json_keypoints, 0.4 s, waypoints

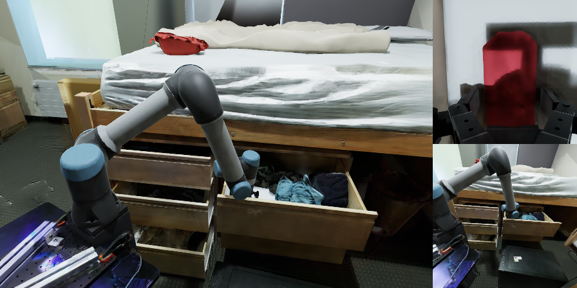R 540 -285 573, 4 13 -99, 40 -91 -10, 65. Camera -354 -686 1432, 75 46 -48, 52 -85 0
{"arm": {"points": [535.2, -300.2, 692.2, 523.1, -246.4, 577.4, 556.8, -323.8, 569.0]}}

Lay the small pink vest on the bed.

{"arm": {"points": [533.7, -298.3, 692.5, 535.3, -275.3, 574.3, 543.3, -294.0, 572.5]}}
